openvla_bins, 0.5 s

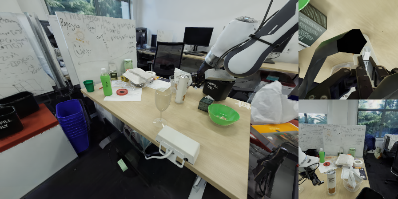R 273 -84 652, -15 55 82, -99 -7 -13, 13. Camera 451, 3 -84 -53

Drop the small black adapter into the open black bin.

162 99 136 115 131 124 0
